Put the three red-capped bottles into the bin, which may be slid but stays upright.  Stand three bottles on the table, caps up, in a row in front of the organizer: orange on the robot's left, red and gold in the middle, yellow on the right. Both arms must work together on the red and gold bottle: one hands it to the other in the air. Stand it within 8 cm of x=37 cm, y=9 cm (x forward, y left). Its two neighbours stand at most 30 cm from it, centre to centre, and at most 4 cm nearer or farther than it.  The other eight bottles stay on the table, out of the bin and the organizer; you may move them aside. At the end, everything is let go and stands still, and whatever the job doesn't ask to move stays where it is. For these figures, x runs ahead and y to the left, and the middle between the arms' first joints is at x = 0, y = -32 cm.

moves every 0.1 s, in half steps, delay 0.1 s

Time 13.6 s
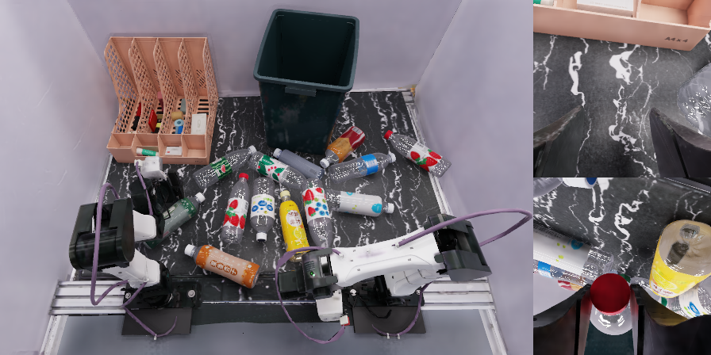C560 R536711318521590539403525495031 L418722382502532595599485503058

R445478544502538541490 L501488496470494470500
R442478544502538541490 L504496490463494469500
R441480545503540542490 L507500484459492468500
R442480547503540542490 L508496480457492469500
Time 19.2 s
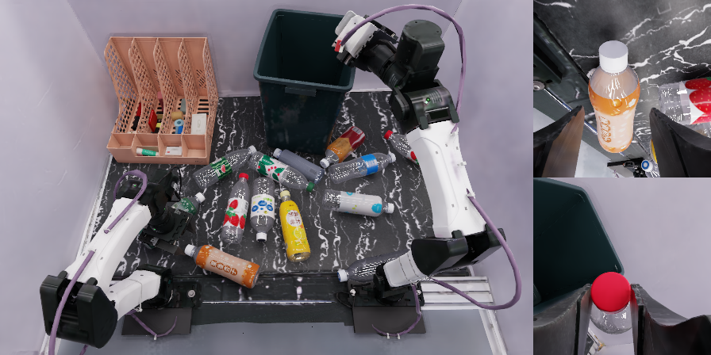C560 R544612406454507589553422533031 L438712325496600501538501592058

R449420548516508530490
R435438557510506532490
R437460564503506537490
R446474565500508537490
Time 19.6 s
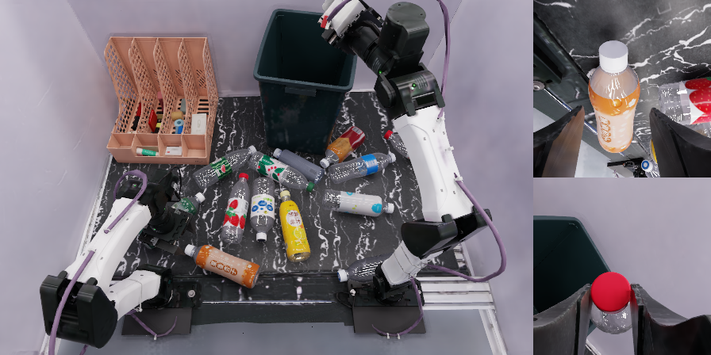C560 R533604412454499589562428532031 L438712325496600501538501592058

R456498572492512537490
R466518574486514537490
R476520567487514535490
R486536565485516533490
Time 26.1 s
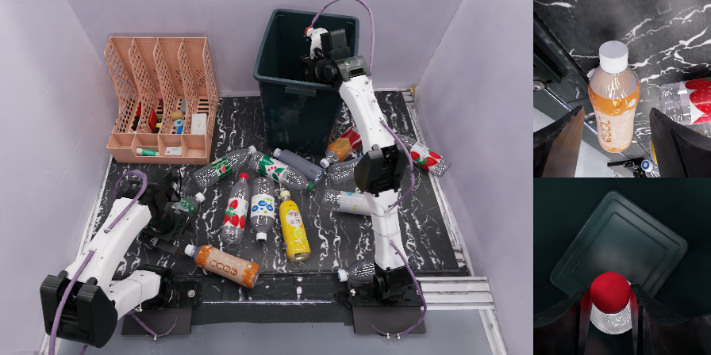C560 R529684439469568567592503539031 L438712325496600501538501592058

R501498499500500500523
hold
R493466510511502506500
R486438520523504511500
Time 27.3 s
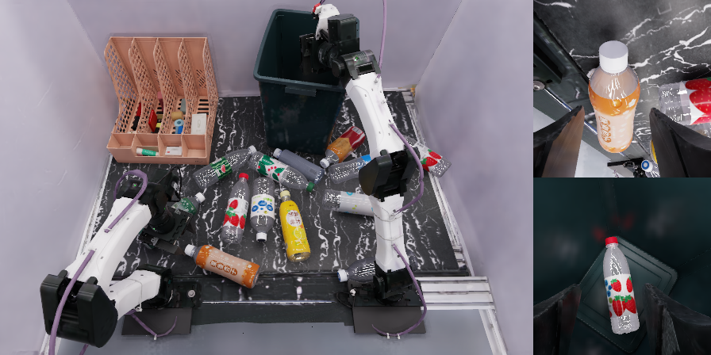C560 R527661441467549581593504536053 L438712325496600500538501592058

R515412453514510503500
R525424438508510500500
R528440429503510497500
R527460436499508496500
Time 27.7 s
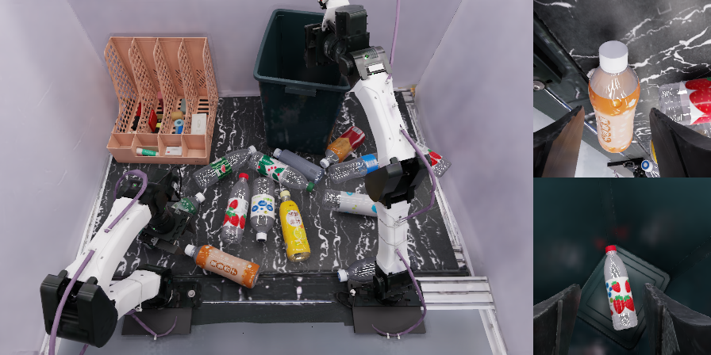C560 R531647433470543585595502533053 L438712325496600500538501592058

R524476445496508496500
R520496455493506496500
R517512460490506493500
R514512466491504494500
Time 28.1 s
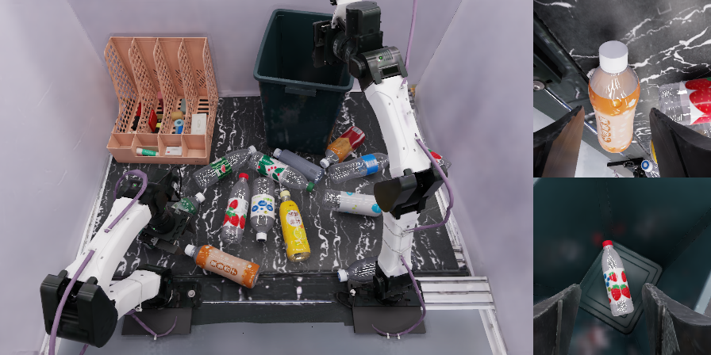C560 R534642425472544586595501530053 L438712325496600500538501592058

R513506470494504494500
R511504475496502496500
R510502476496502496500
R511502477496502496500
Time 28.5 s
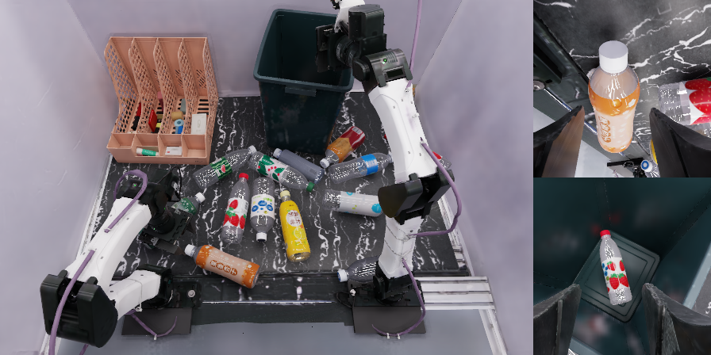C560 R535642422474545585596501529053 L438712325496600500538501592058

R510504479496502496500
R511506480496502496500
R508506483497502494500
R507506490
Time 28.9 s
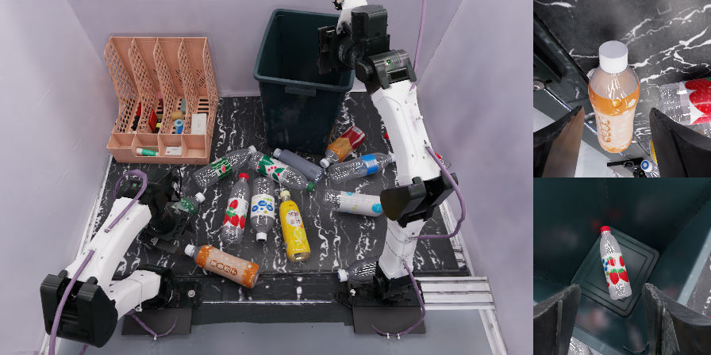C560 R536641419474546585596501529053 L438712325496600500538501592058

R504508493
R504510496
R504510496
R504508496
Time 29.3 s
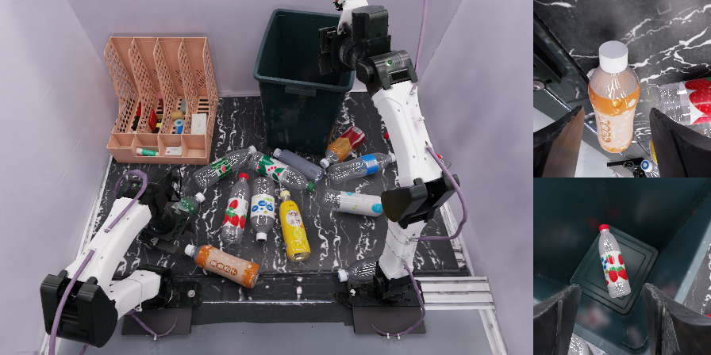C560 R537641418475547585596500528053 L438712325496600500538501592058

R503504497
hold
hold
hold
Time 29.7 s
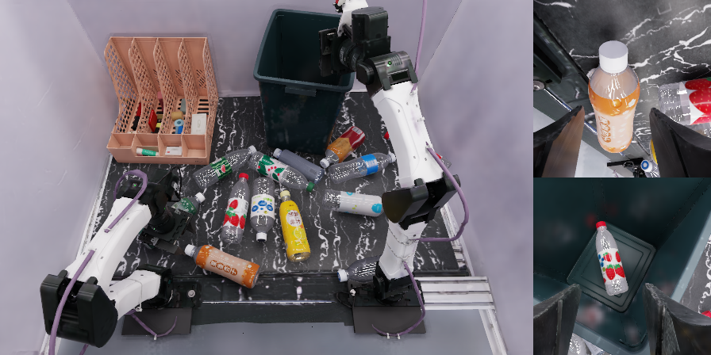C560 R538642418476547585596499528053 L438712325496600500538501592058

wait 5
L499522499
L499542499500502500500
L497564497
L499570496
L499562501501504501500
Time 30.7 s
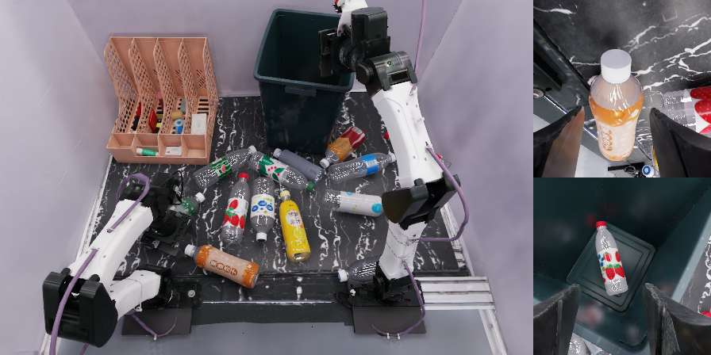C560 R537642418476548585596498528053 L438719323495600499538503592058

L500552506
L500544506506504500500
L499540504
L499536501
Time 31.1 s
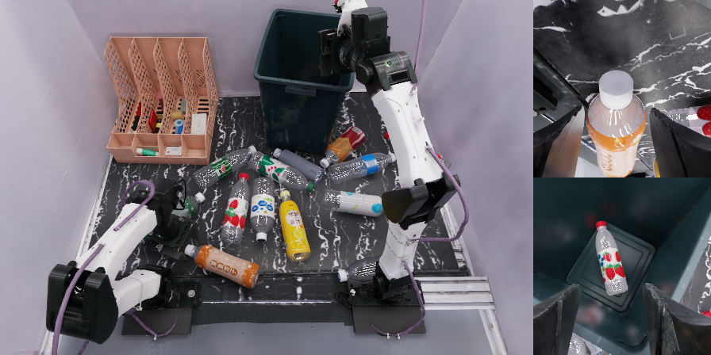C560 R537642418476548585596498528053 L438725324495600500538502592058

L497530500
L497528497
L497528497
L497530494
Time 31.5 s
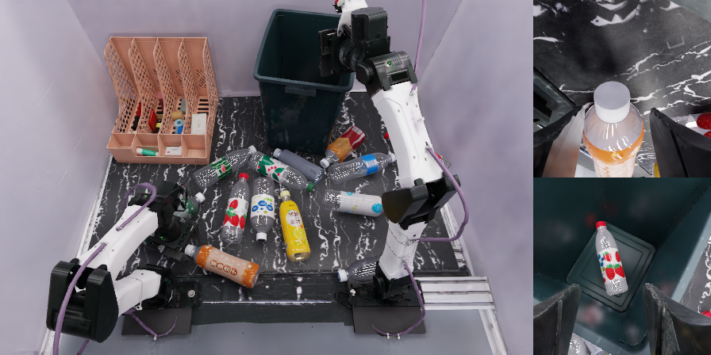C560 R537642418476548585596498528053 L438727325496600501538500592058

L497528494
L497522494
L497516494
L497514492
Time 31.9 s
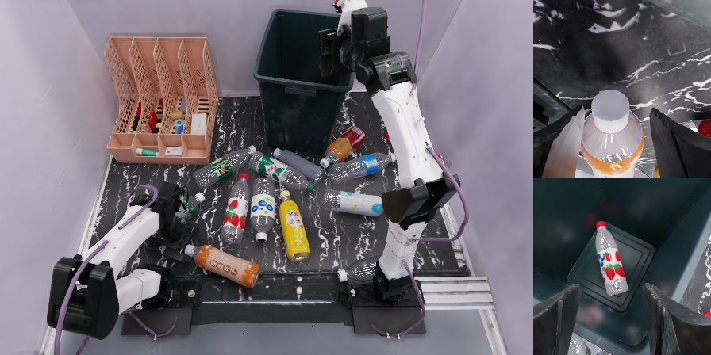C560 R537642418476548585596498528053 L438729325496600502538500592058

L496514490
L496512490
L499506496
hold
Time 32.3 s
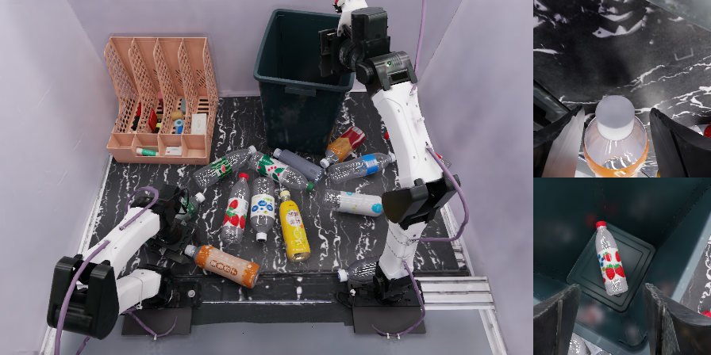C560 R537642418476548585596498528053 L438731324495600501539501592058

hold
hold
L499500499499500501460
L499500499499500501460
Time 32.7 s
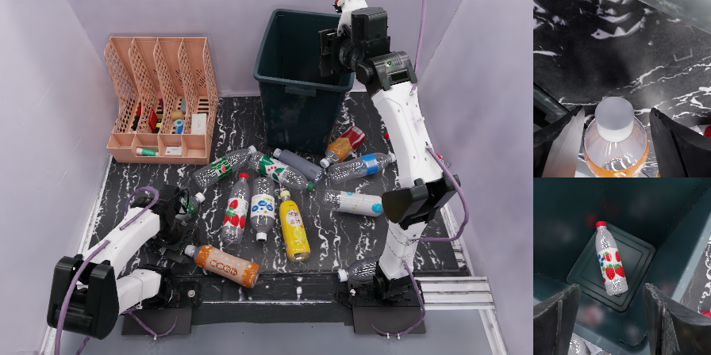C560 R537642418476548585596498528053 L438731324495600501539501592046

L499500499499500501460
L499500499499500499472
L499500499499500499472
L499500499497500500472
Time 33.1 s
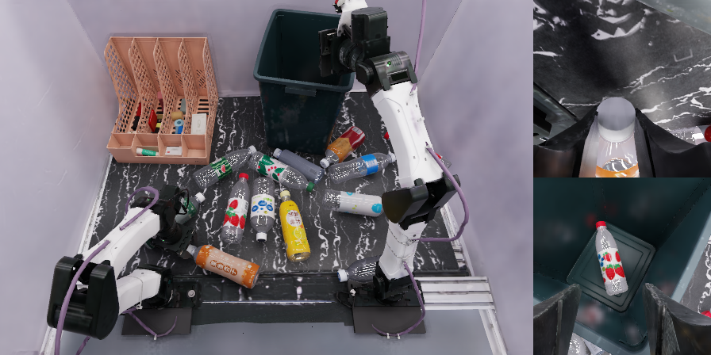C560 R537642418476548585596498528053 L438731324495600501540501592029

L501486499
L501472499
L501440501
L501410504
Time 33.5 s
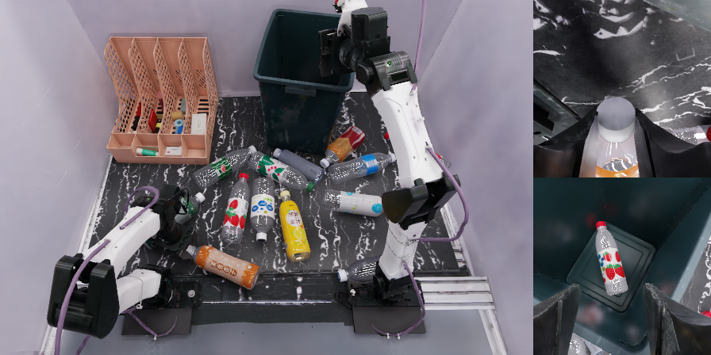C560 R537642418476548585596498528053 L438730324495600500540502592029

L501398504
L500402494
L497436483
L497464480
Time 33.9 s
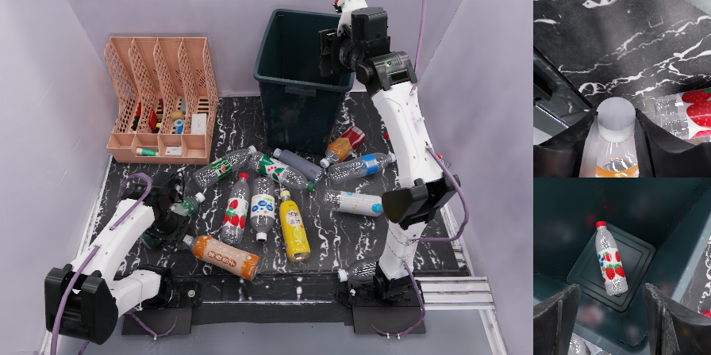C560 R537642418476548585596498528053 L438716327495600503540499592029

L497482483
L500486492
L501486499
L501486501
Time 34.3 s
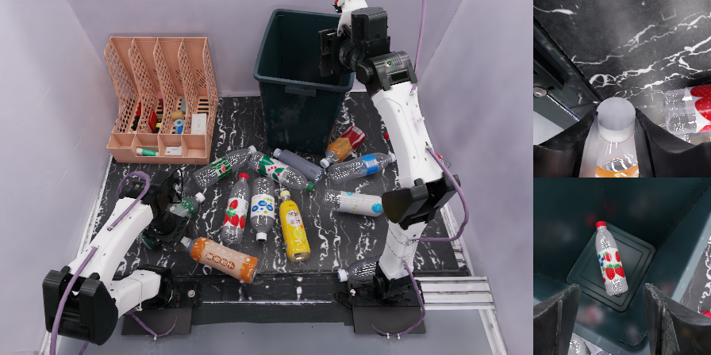C560 R537642418476548585596498528053 L438715324495600499540503592028

L501488504
L501490504
L501496501
hold
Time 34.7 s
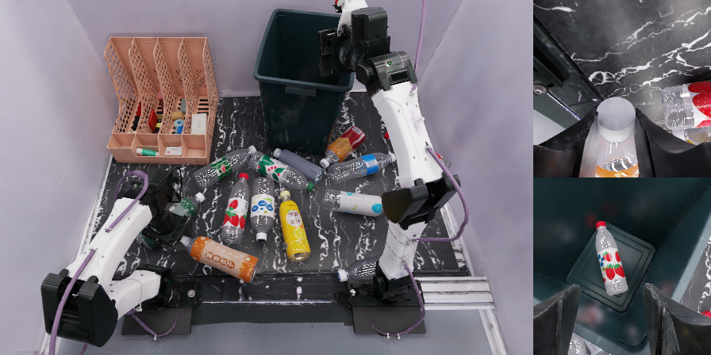C560 R537642418476548585596498528053 L438713324495600500540502592028

hold
hold
L486486514514502503490
L470470527527506507490
L453452541538510513490
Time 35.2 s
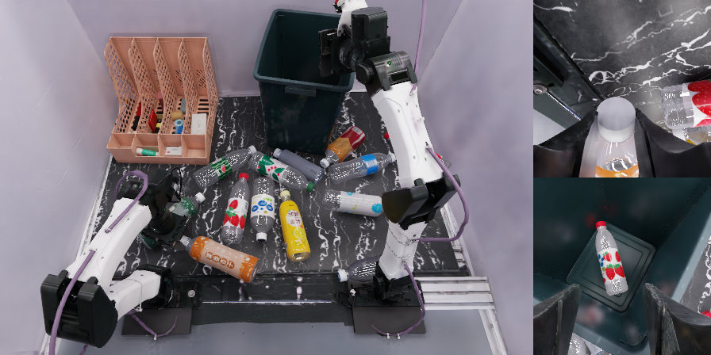C560 R537642418476548585596498528053 L437712325495600504540498592028

L442442550544514518490
L438440548545516522490
L437440550545518525490
L438434554548516528490
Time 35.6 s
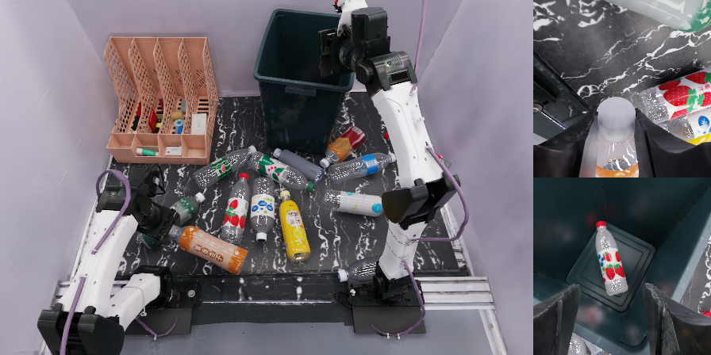C560 R537642418476548585596498528053 L429702331489596527544481588028

L439428561550516530490
L441422568551514531490
L441418571552514532490
L442414578554512534490
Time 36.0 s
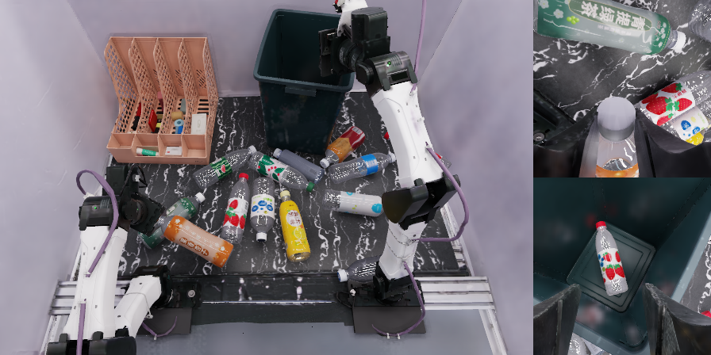C560 R537642418476548585596498528053 L422693335481587545550469581028

L442410584555510535490
L442404592555506538490
L441398596557504539490
L437392601558502541490
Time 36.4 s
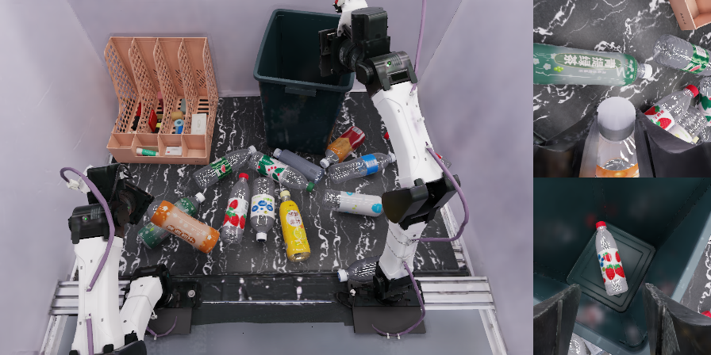C560 R537642418476547585596498528053 L416682343473572563558460571028

L432388602560500542490
L428394601554498545490
L427398599551498548490
L438418585541498541490
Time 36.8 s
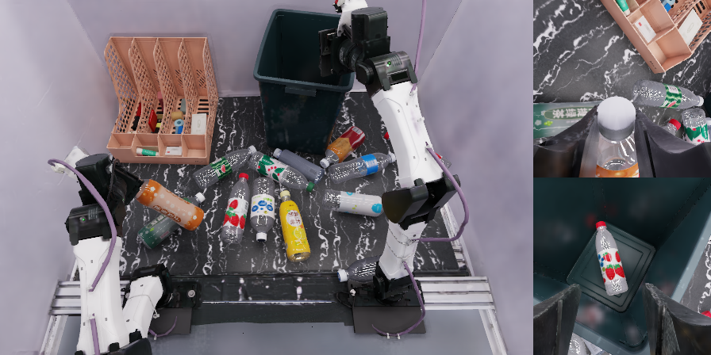C560 R537642418476547585596498528053 L408671353463552577566457562028

L431432584537498542490
L425444581533500547490
L434458570527500541490
L430462568524502547490
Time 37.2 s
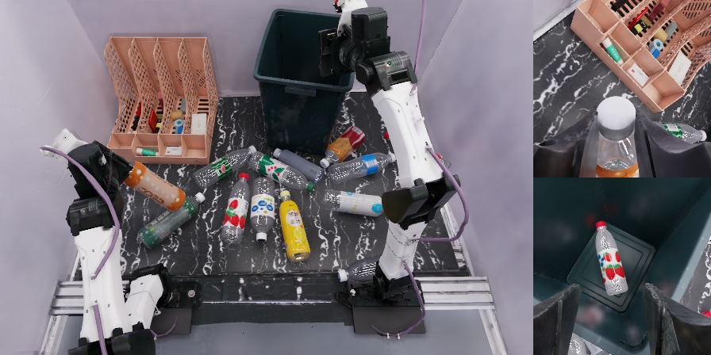C560 R537642418476547585596498528053 L400665361454536581572462558028

L427460568524504549490
L438462557523504542490
L435462557523506548490
L432464560523508554490
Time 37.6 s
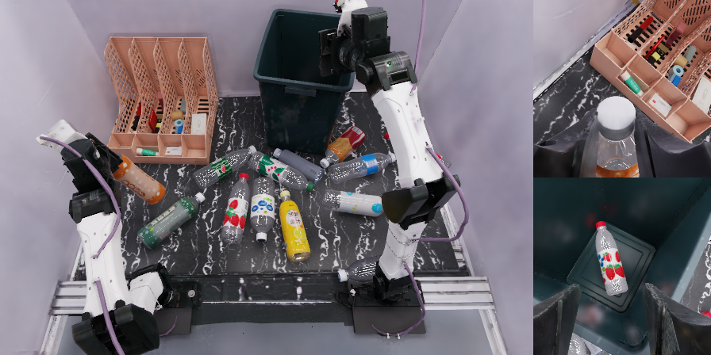C560 R537642418476547585596498528053 L390665368448526581577474558028

L427472557520508557490
L425476553519508555490
L439472544520510551490
L451468538520510548490
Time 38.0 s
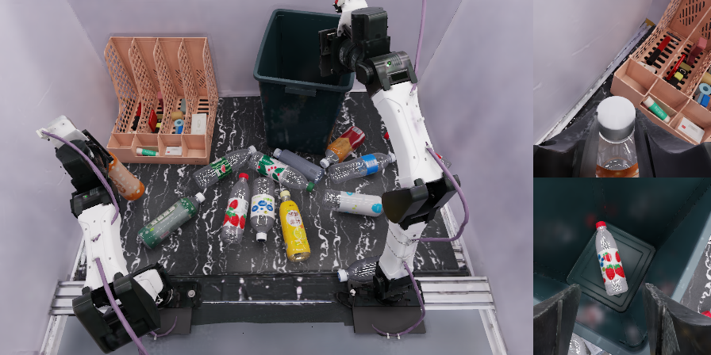C560 R537642418476547585596498528053 L380668374445516582582489557028

L465478533520510542490
L473490527520510537490
L483508520518508527490
L490516513517506520490
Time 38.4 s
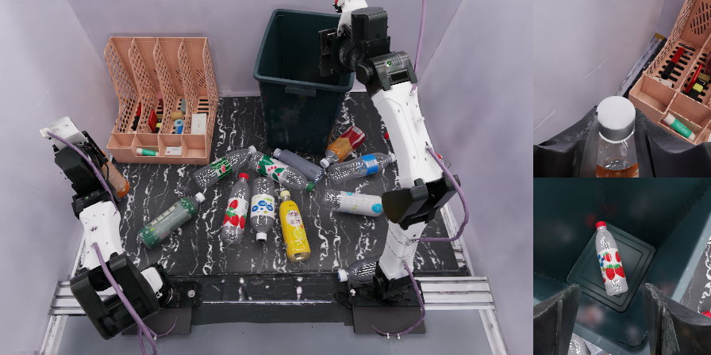C560 R537642418476547585596498528053 L374672378446507584584499554028

L497502511517506517490
L499498510517504514490
L497498508517504514490
L497498508516504513490
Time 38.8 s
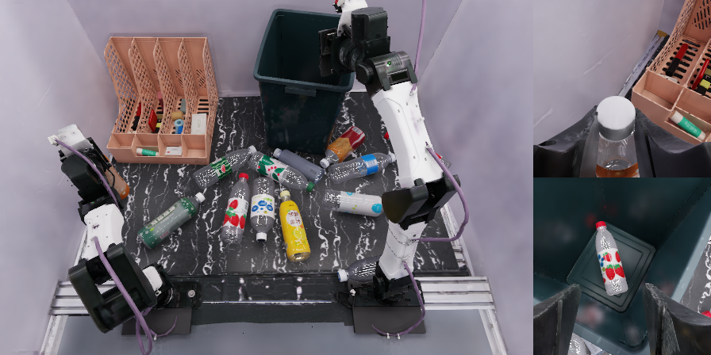C560 R537642418476547585596498528053 L374677378447503585585501553028

L499502507513504510490
L497496506514502511490
L499494504514502511490
L499498504513502510490
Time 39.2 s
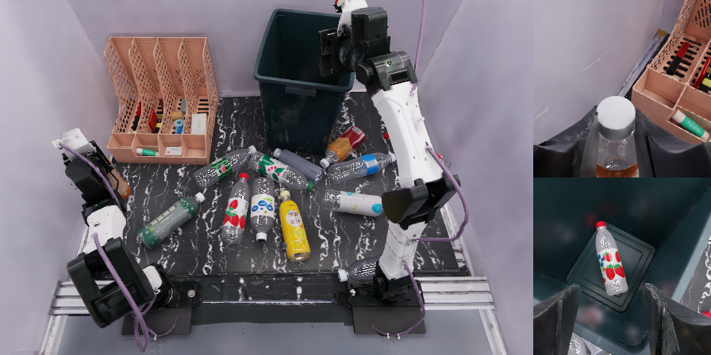C560 R537642418476547585596498528053 L374681379447503585585501553028

L499498504511502508490
L499494504513502510490
L500496503511502508490
L499500501510502507490
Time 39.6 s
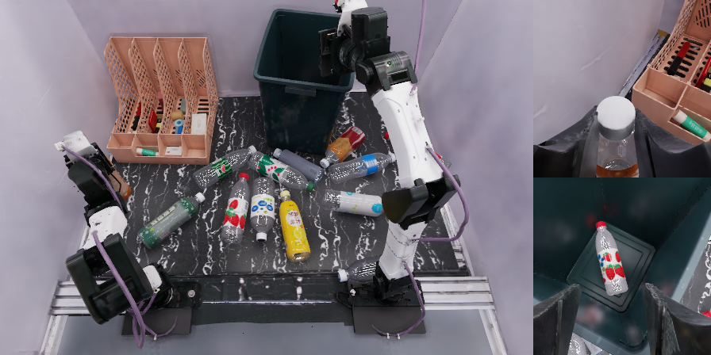C560 R537642418476547585596498528053 L373682379447501585585501553028

L500502500509502506490
L500502500507502507490
L500500500506502506490
L500500500506502506490
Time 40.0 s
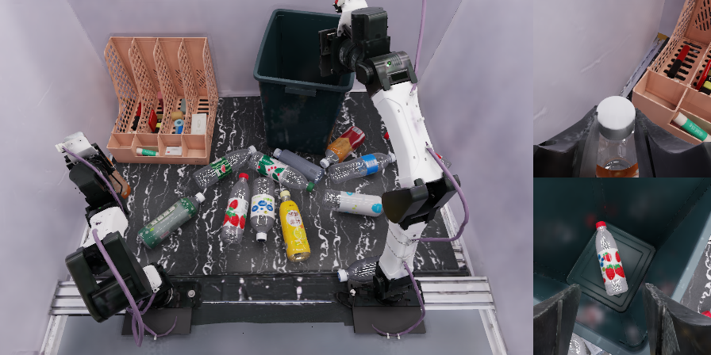C560 R537642418476547585596498528053 L373682379447499585585501553028

L500500500506502506490
L500500500506502506490
L500500500504502504490
hold
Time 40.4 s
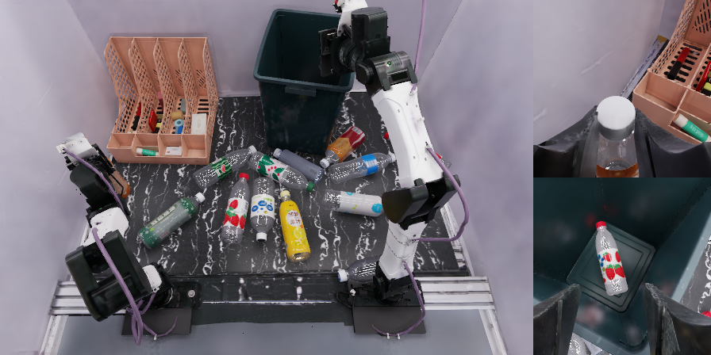C560 R537642418476547585596498528053 L373682379447497585585502553028

hold
hold
hold
hold
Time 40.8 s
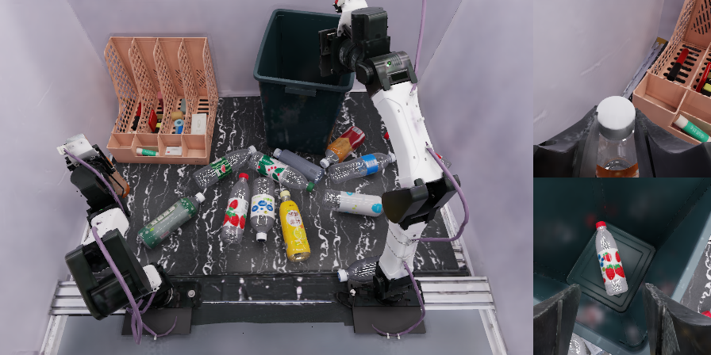C560 R537642418476547585596498528053 L373682379448496585585502552028

hold
L500500500500500500528
L500500500500500500528
L500500500500500500526
hold
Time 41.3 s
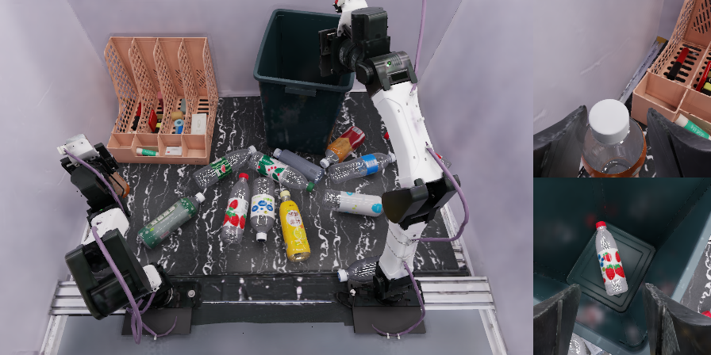C560 R537642418476547585596498528053 L373683379448497585585502552055

hold
hold
hold
R480490486503490494532 L510480484
R462480473504478487532 L518464470
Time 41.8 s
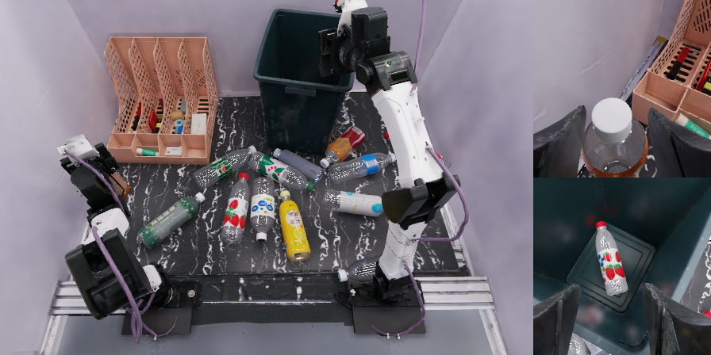C560 R537642418476547585596498528063 L373683379448497585585502552055

R439478459506466480522 L530446453
R429476449506458475500 L535436442
R426492449503456469500 L534450443
R429512452500456463500 L531466449493500496500
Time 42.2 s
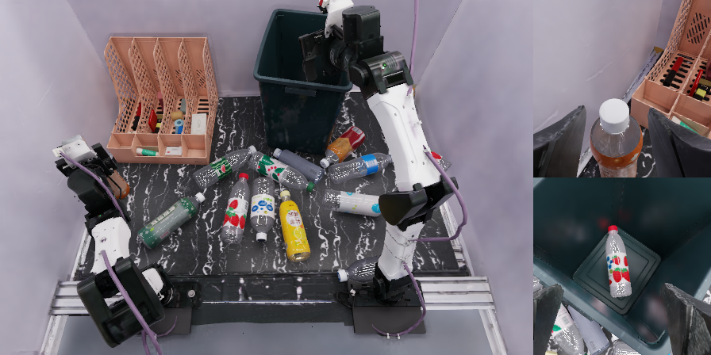C560 R528637413467545583590490542085 L377673372448492585585502552055

R431536459497456458500 L521488470490500493500
R432558466494456455500 L511494486491500494500
R435568466494458452500 L503498497494500494500
R439566462496460453500 L501494501
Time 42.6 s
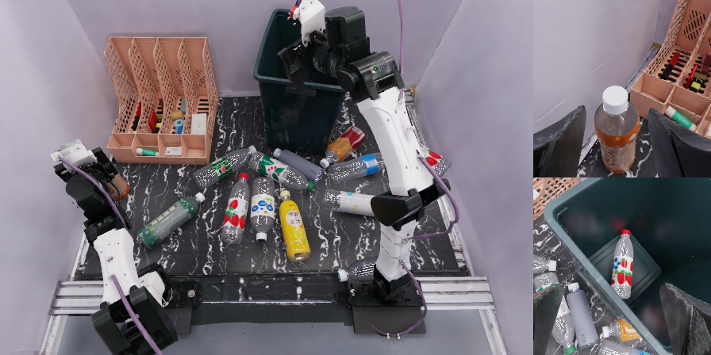C560 R517636406457547577576474559085 L380671367448495585585502552055

R443560458500460452500 L501486501
R446556455501460453500 L500482503
R452560455503462452500 L500482503
R457568452504464450500 L501488501
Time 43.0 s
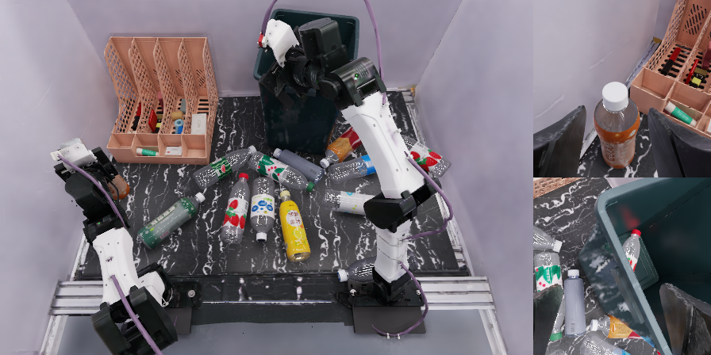C560 R506641397451554568553457573085 L380670367448496585585502552055

R463576449503466449500 L500496500
R470566445505466449500
R477540441513466453500
R483532435515466456500
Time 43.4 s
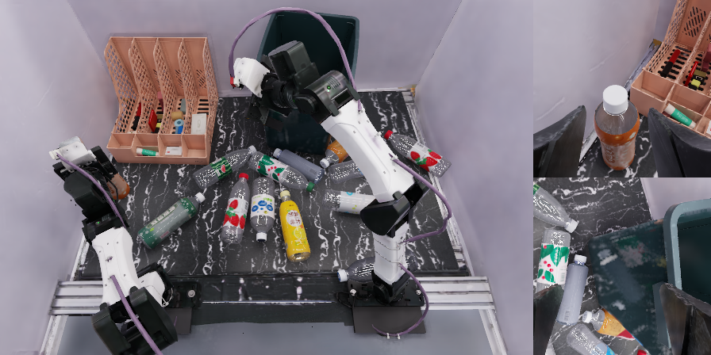C560 R498653390452566558526447581085 L380670367448497585585502552055

R488536432514468455500
R487540434514468455500
R486542438514468455500
R487550436514468452500
